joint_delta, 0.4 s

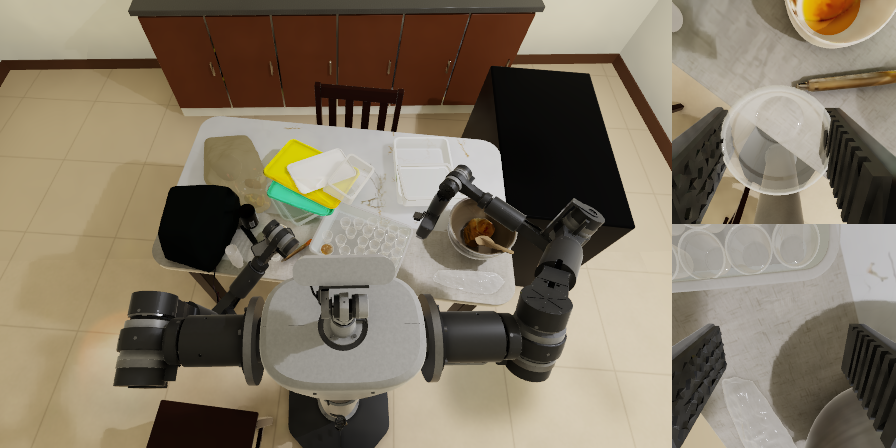R joints -34 53 24 -90 64 87 -13, 492 -318 151, 4 7 -100, 87 -49 0, 57. L joints -95 -99 141 -115 15 123 -73, 409 229 140, 17 11 -98, 51 -86 -1, 41. Camera -179 15 1399, 49 -1 -87, -2 -100 0

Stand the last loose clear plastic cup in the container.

R500500500500500500500501 L419455516670435389594498
